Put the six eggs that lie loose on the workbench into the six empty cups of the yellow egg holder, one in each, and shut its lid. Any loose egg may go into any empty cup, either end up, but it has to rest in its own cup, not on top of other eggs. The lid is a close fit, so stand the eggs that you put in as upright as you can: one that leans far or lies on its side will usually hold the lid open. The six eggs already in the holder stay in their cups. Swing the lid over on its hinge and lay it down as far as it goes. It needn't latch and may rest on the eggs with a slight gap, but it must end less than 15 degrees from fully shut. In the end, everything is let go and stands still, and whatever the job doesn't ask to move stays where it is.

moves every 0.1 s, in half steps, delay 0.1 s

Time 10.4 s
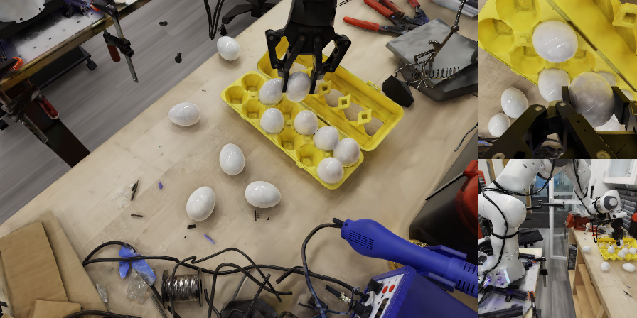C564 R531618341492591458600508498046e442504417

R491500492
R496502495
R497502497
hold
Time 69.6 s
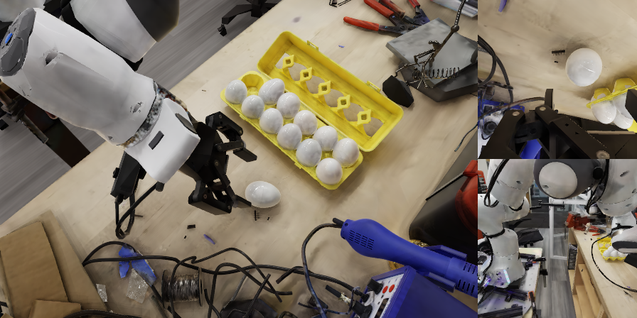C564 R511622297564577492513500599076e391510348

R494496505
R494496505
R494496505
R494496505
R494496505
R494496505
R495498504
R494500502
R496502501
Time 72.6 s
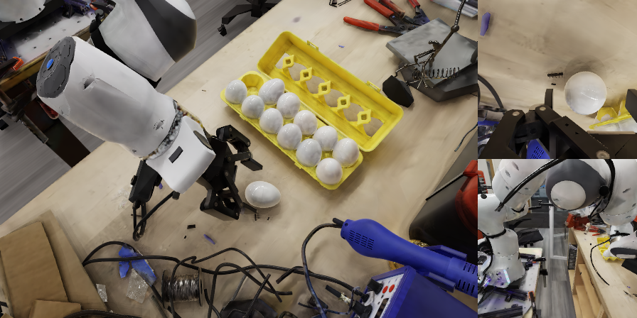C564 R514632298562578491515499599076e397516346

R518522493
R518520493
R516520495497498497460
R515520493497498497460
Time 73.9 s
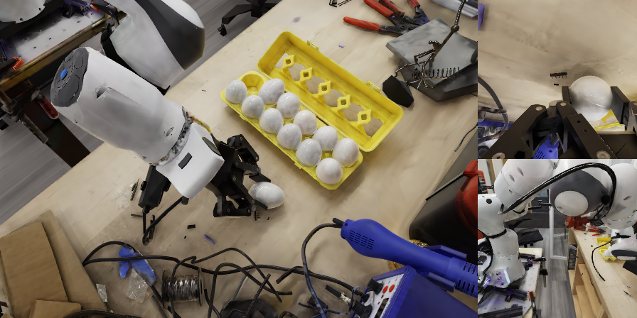C564 R517633296564576490515501599045e400517347

R474404560525510528490
R467404583538518544490
R463406594542526556490
R461412598543536560490
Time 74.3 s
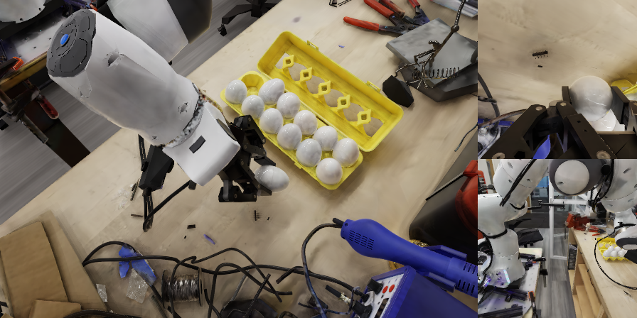C564 R518625303555584498518491598045e403508354

R464420599541544560490
R465436600538552557490
R465450600536558554490
R466466604533562550490
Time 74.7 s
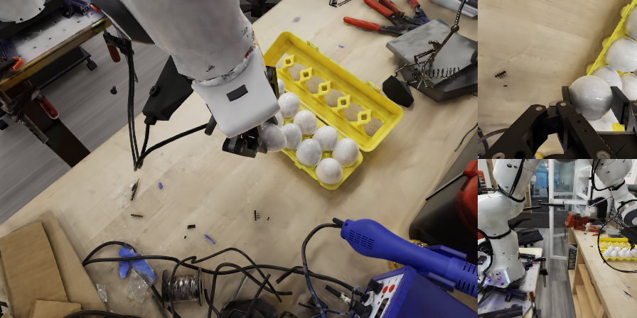C564 R516614317530595508541480589045e412495370

R467474606532564549490
R469480608533566548490
R471484608536568548490
R472488605539566551490
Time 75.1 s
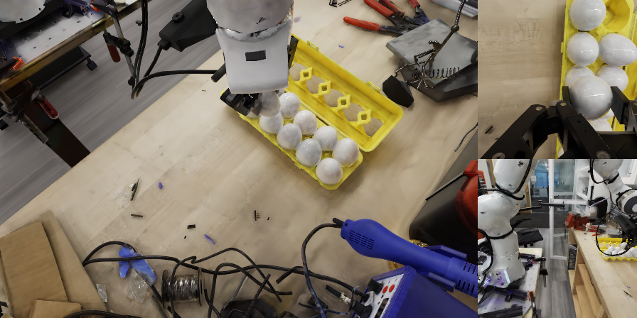C564 R515612333511598518570480569045e417493377

R478492603544562554490
R484502595546556558490
R492512586548550559490
R498520571544540554490
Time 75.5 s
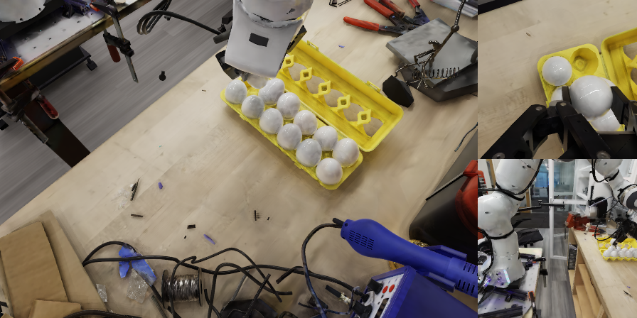C564 R512610348493593535590491542045e422496378

R504524559541534551490
R505526545535526544490
R506524536530520537490
R506520526523516528490
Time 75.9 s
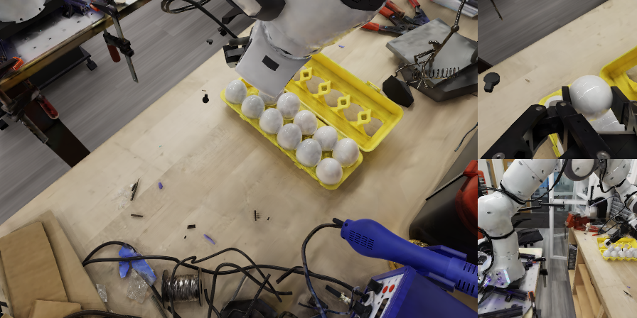C564 R511615356478582553596508528045e430509374

R506516521518512519490
R504504515513508513490
R502492512510506510490
R499484511508506507490
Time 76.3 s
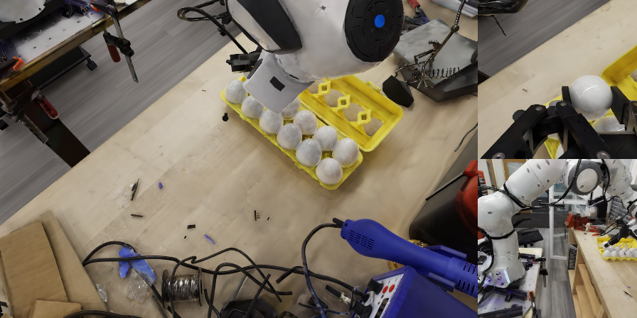C564 R512620358473577558596514526045e434519372

R498480510508506507490
R493480511508506507490
R492482512508506507490
R495488509505504503490
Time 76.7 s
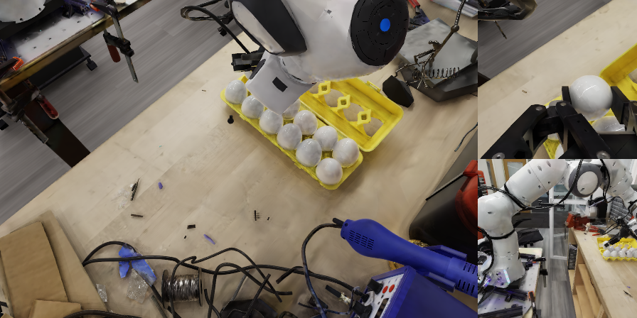C564 R512618358473576559596515525045e435520372

R498492507
R498496504
R497498503
hold
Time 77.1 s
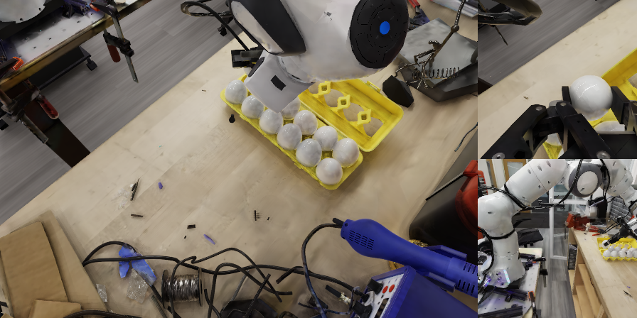C564 R512618359473575561596516524045e435520372

hold
R497506500503506500490
R497514497503510500490
R496526498503512500490
R496536498500512500490
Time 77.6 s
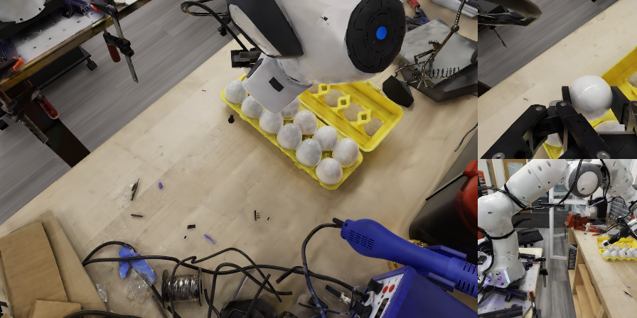C564 R512618359474574562596516522045e434521371

R499540498499510498490
R501538502499506498490
R501530502
R501526502
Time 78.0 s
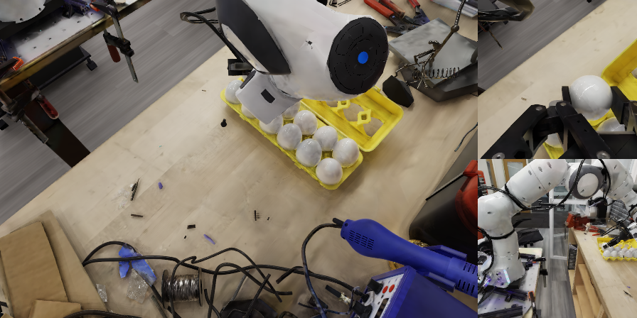C564 R511622359475573564597517518045e434522370

R503518500
R503514500
R504510499
R504508499
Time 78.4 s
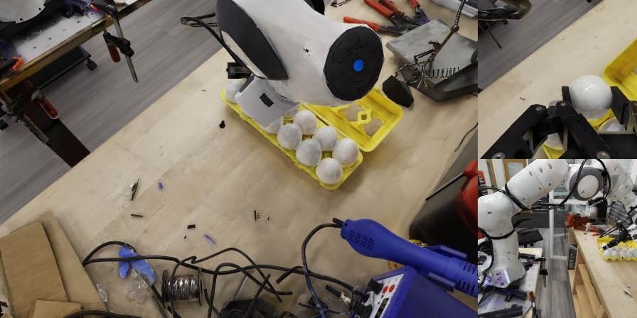C564 R511624359475573564597517518045e435523370

R504508499497502497514
R504506499497502497508
R501506502499502498508
R500504503
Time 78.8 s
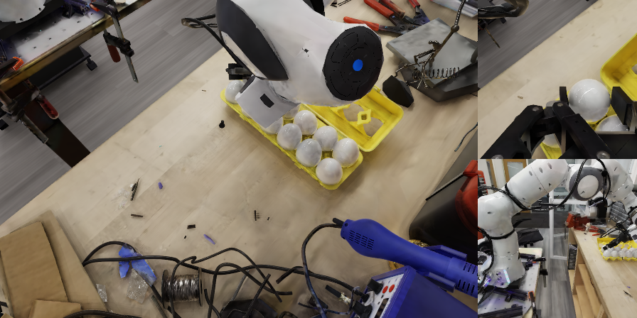C564 R512625359477574564597516517053e435523370

R500490500
R502476499
R507456497499498498500
R515436496497496500500
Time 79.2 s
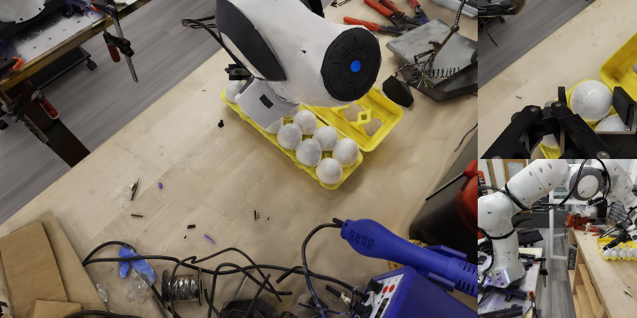C564 R512625359477574564597516517053e435522370

R532414502484486500523
R549400509473476501523
R565406520454460504520
R573414526440448505511
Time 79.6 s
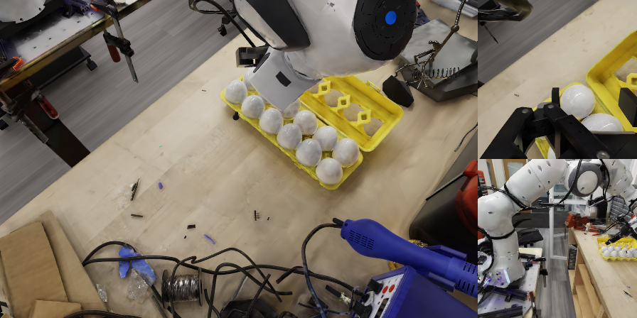C564 R517615359476578557597515521069e436520374

R577434528431442507500
R576448524428440507500
R571464515425440506500
R570474508427442505500
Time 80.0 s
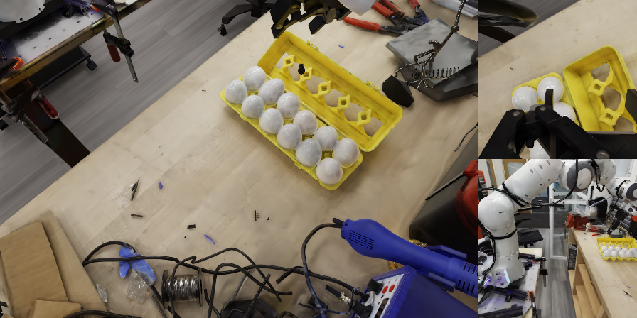C564 R530605365464591520588525541076e443518389

R571488502426442503500
R576498498427442502500
R576514495427442502500
R573526492430442502500
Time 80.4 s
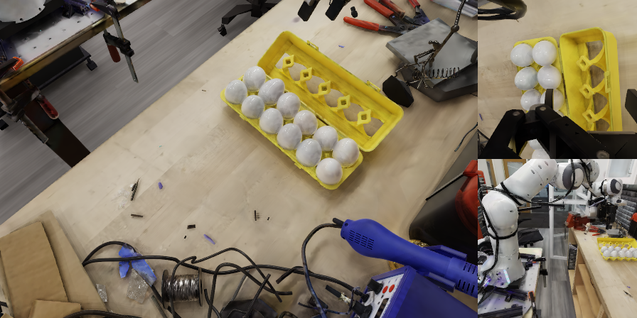C564 R542603369465589470571546553076e449520405

R563542485436446503500
R553554480440452502500
R536562471454464501500
R524564466466474502500
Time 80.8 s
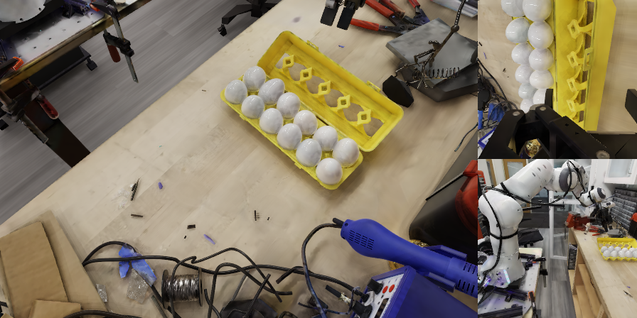C564 R549610369475577441559560554076e451524415

R514550466477484500500
R509534470484490500500
R509514480490492500500
R508498488493494501500
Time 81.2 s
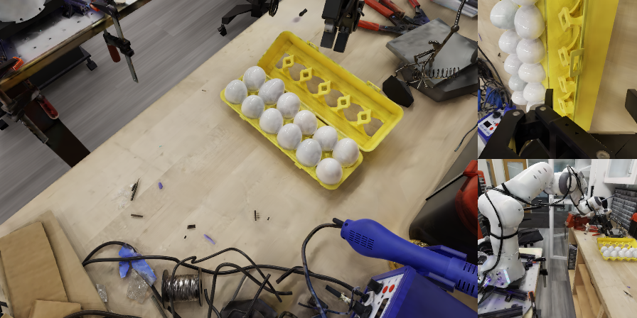C564 R551620365479571433555565552076e452528417

R509492495493496501500
R507490497493496501500
R507490497493496501500
R507490497493496501500
R506492498494496499500
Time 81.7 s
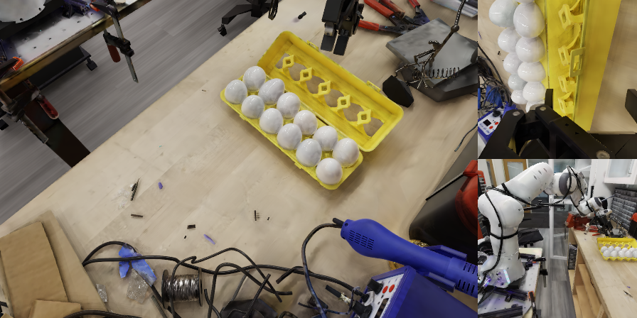C564 R551620365480570432554566552076e453528417

R504494499
R503496500
hold
hold
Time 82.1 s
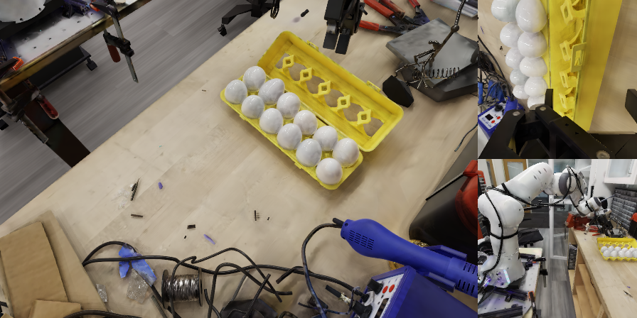C564 R552619365481569430554567551076e453528417

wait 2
R495508494
R490516488
R478532476
R468546467
R463548463
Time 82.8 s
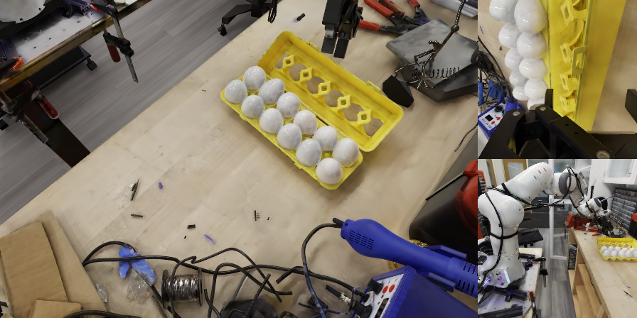C564 R551622363481568430554567551076e453528417

R462546466
R467534472
R471526480
R477516488
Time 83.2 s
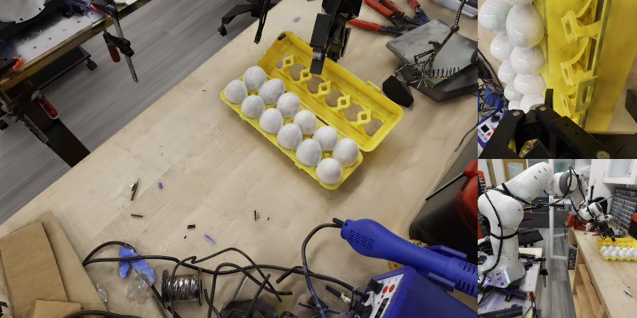C564 R546629357481568429554568551076e453528415

R480510491
R485502497
R489496499
R490480500
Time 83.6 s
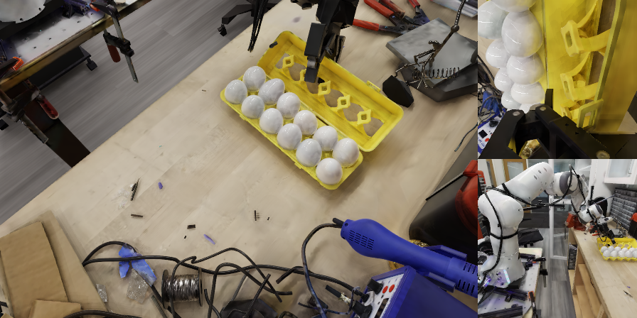C564 R544632356481568429554568551076e452528414

R493468501
R493452501
R491440502
R487434500512500493500
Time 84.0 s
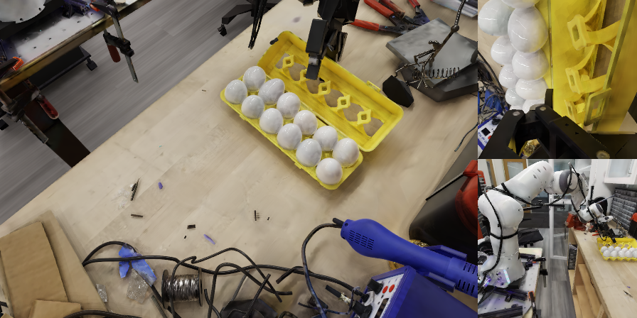C564 R545629355482568429555567551076e452525414

R482432499523498484500
R476436499532498476491
R468442498539500471491
R458446503542502469488
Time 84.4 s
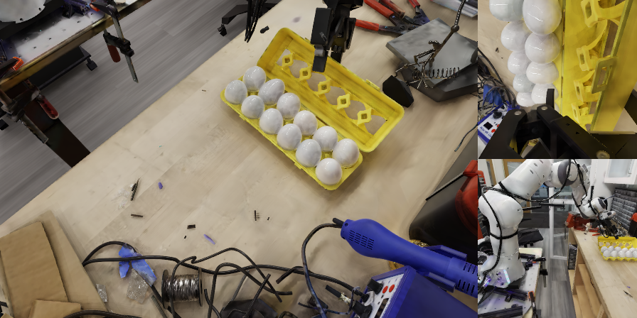C564 R547621354490574434559558556070e448516412

R455452508543502468495
R452458508542502466493
R448462506540502467500
R446466503540500467495
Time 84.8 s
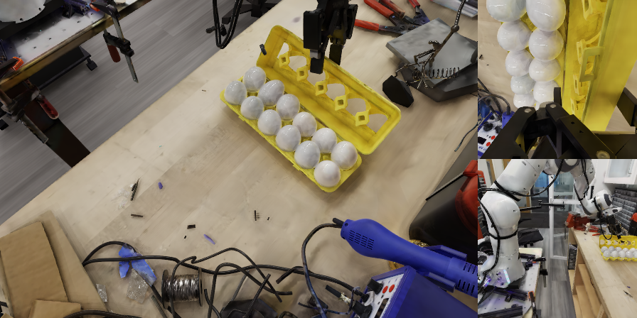C564 R544615351504586448568536564060e439502405

R445470498540500467500
R444474494539498469500
R446476490539496469500
R449480487537496470500
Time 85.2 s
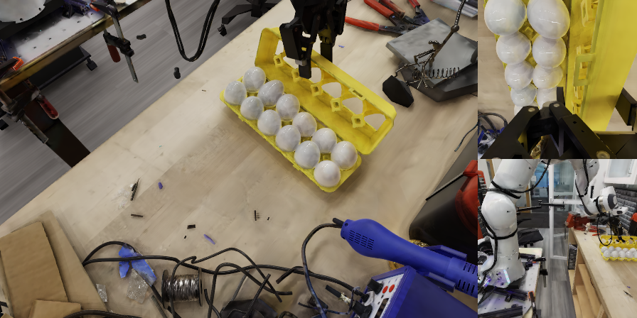C564 R539612348520591465573510568056e430493398

R450482486535496470500
R455486485531496472500
R460488486527496473500
R466490486524496476500
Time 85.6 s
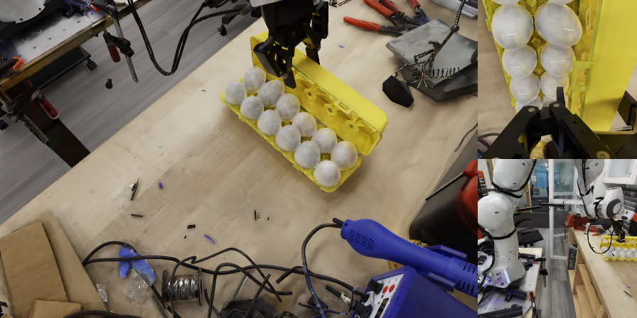C564 R532612344536592483573484567056e421489388

R472492487522496477500
R474494487521496478500
R479498484520496476500
R484504480521496475500
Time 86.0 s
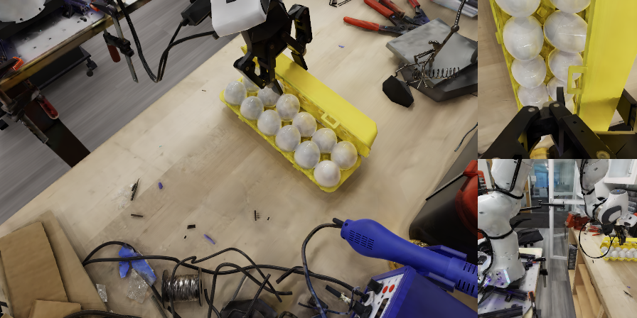C564 R527612342545589492570471565056e414489379

R486508476523496474500
R487512472523498471500
R489514468525498470500
R492514468522500470500
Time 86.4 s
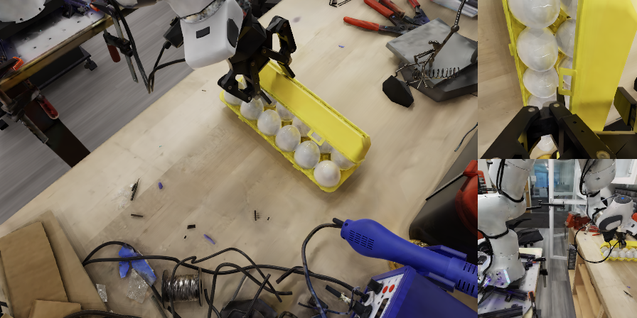C564 R522615339553585502566457562056e404494366

R495514468522500470500
R499512470517500473500
R500510472514498476500
R502506470511498478500
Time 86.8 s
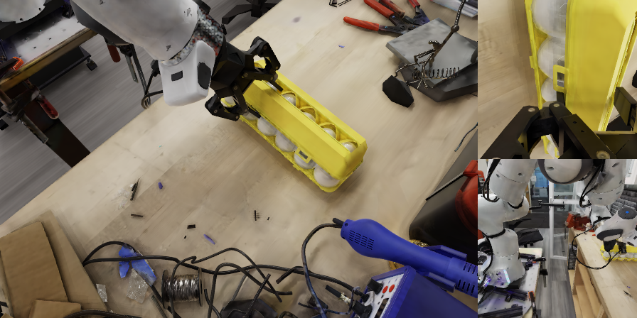C564 R518620336561578510561445556056e394504353

R503504469508500481500
R504502466506500485500
R502500465504500486500
R505500465501500489500
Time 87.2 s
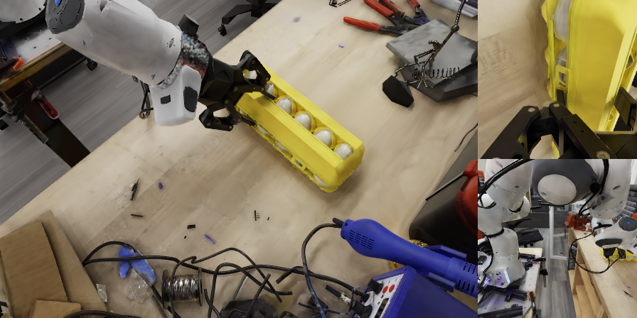C564 R516625335566574515558438553056e387512346

R504500463500500490500
R504502463498500491500
R503504462497500493500
R500506462498500494500
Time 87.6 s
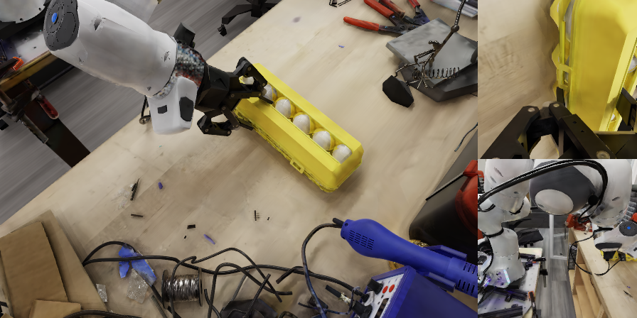C564 R515627334567572516557436552056e385515344

R499510460
R497514461
R498516463
R500516464
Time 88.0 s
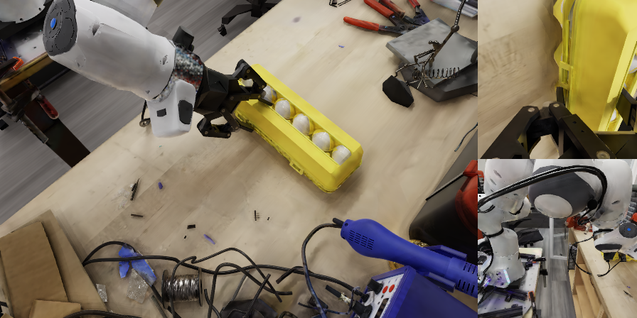C564 R515627334568572516556436553056e385517343

R498514466
R498500466
R498486466
R495468465496500498505
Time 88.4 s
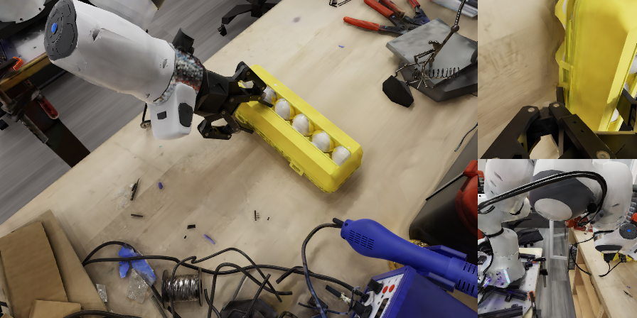C564 R515628333568572516556436552056e384517343

R494450467496500498506
R481430467496500498523
R469416471497500500518
R449414475497498503524
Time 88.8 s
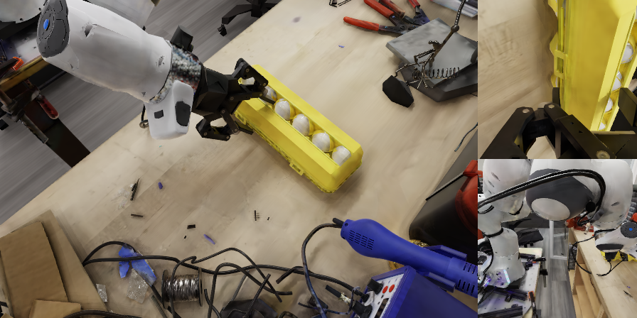C564 R516623332570570515555434552068e382516343

R433416477498498504515
R432430480497500505506
R438444483497500505500
R454462488497500505500
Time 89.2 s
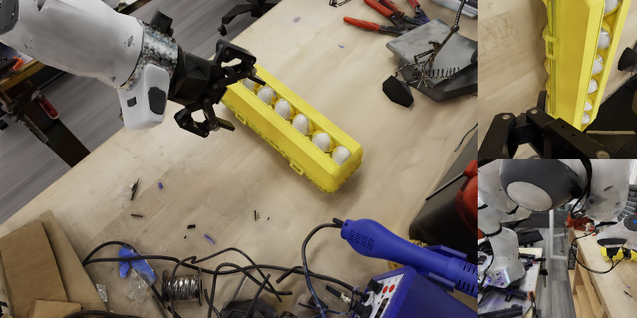C564 R508613330570570515554434552087e373510346

R471474490
R483480488
R489480486
R491480482
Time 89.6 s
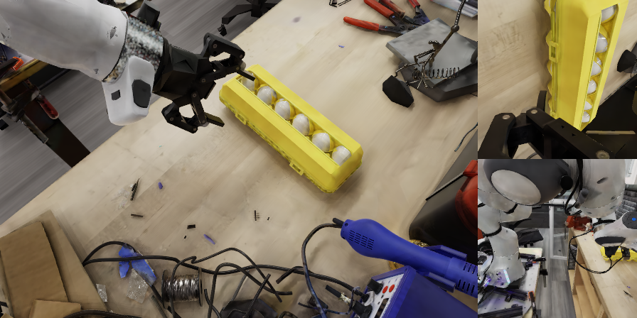C564 R506612331570570515554434552087e370508347

R491478479
R491482482
R493486485
R497494493
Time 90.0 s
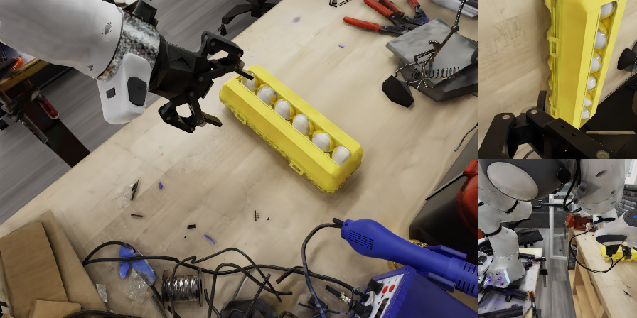C564 R505610329569571515555435553087e369506348

hold
hold
R503502500
R503502500
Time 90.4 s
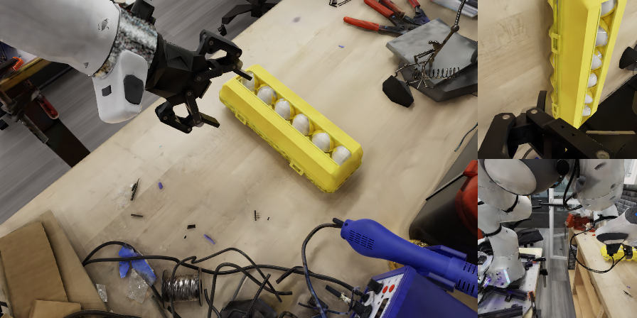C564 R504609328568572514556436553087e370505349

R503502500
R503502500
R504502502
R503502500
R503502500
R503502500
R503502500
R503502500
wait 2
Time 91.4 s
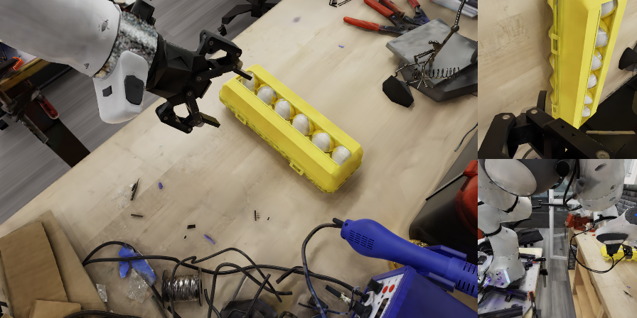C564 R504609328568571514556436553087e369505349

hold
R502500496
R502498496
R502498496
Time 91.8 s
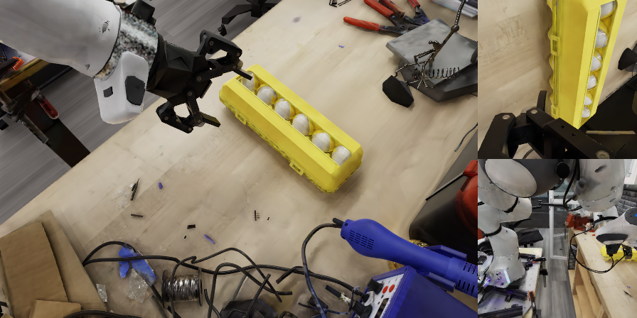C564 R505609329569571515555436553087e369505349

hold
hold
hold
hold
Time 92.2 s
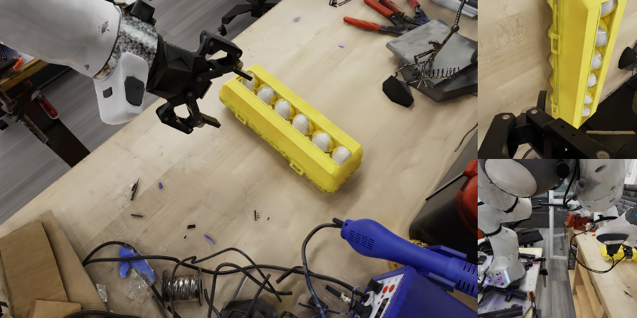C564 R505609328569571514555436553087e369505349

hold
hold
hold
hold
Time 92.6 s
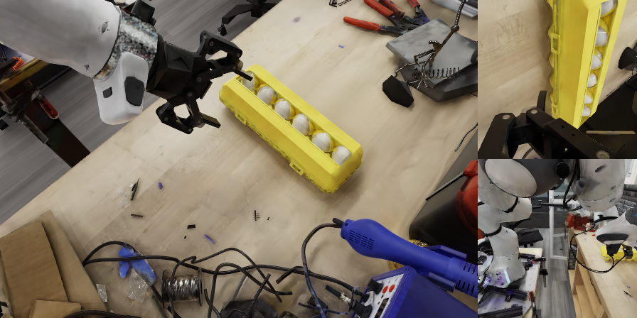C564 R505609328569571514555436553087e369505349

hold
hold
hold
hold
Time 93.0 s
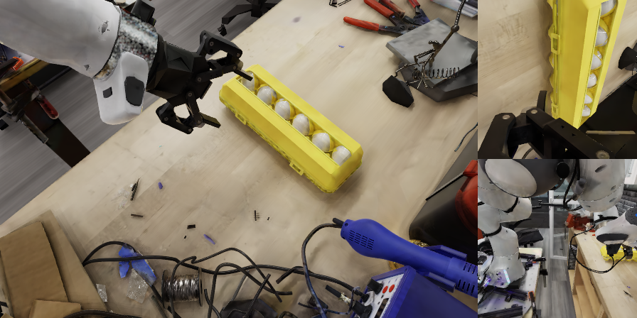C564 R505609328569571514555436553087e369505349

done
